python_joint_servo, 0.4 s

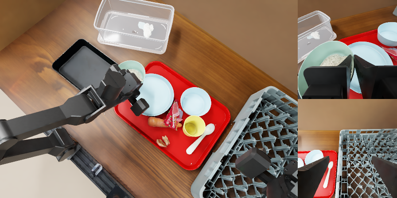R joints 1 69 73 -44 -1 0, 352 -240 294, 76 3 -64, 3 -100 -1, 86. L joints -12 68 28 5 -5 5, 338 194 119, 81 -8 -58, -18 -98 -13, 3. Camera 154 0 762, 24 19 -95, 65 -76 1
right.servo_j([0.018, 1.211, 1.276, -0.764, -0.010, 0.004])
right.gripper.move(0.086)
left.servo_j([-0.208, 1.188, 0.486, 0.082, -0.096, 0.089])
left.gripper.move(0.003)

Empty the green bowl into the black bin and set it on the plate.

left.servo_j([0.192, 1.103, 0.513, 0.058, -0.007, -0.335])
left.gripper.move(0.000)
